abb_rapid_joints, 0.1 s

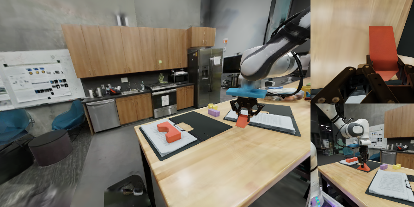R joints -22 -24 -5 -158 -4 135 65, 331 -163 78, -1 0 -100, 100 3 -1, 33. Camera 152 499 369, 81 -51 -30, -56 -82 -10
MoveAbsJ [-21.7,-24.5,-4.8,-158.0,-3.8,134.7,64.5], vmax, fine, tool0;
g_MoveTo 33.3;

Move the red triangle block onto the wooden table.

MoveAbsJ [-19.2,-27.6,-0.9,-160.4,-1.5,134.4,70.7], vmax, fine, tool0;
g_MoveTo 0.0;
